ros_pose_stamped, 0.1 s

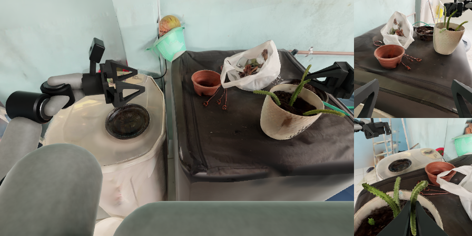R 497 -318 188, 28 95 -13, 95 -29 -7, 6. L 480 174 195, 36 -92 -14, -93 -37 0, 89. Base. Camera 62 59 472, 70 1 -72, 0 -100 -1
right_pose: {position: {x: 0.4973, y: -0.3181, z: 0.1875}, orientation: {x: -0.620, y: -0.428, z: -0.513, w: 0.412}}
right_gripper: {position: 0.0057}
left_pose: {position: {x: 0.4798, y: 0.1737, z: 0.1951}, orientation: {x: 0.625, y: -0.426, z: 0.540, w: 0.369}}
left_gripper: {position: 0.0892}
base: {forward: 0.0000, left: 0.0000, turn_left: 0.000}

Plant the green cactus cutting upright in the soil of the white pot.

right_pose: {position: {x: 0.4970, y: -0.3181, z: 0.1870}, orientation: {x: -0.619, y: -0.429, z: -0.513, w: 0.412}}
right_gripper: {position: 0.0036}
left_pose: {position: {x: 0.4798, y: 0.1737, z: 0.1951}, orientation: {x: 0.625, y: -0.426, z: 0.541, w: 0.368}}
left_gripper: {position: 0.0890}
